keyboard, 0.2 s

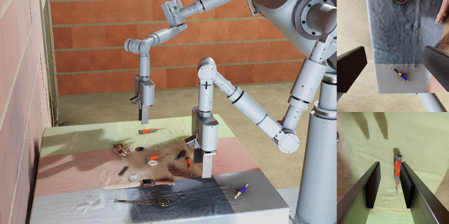R -104 793 1894, -4 100 -1, -33 0 94, 30. L 106 729 1358, -2 100 0, -20 0 98, 88. Camera 865, 0 37 93, 100 0 0

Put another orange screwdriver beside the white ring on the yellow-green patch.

R> a7 f8 s74 k2 q4 j4 x1 L> x1
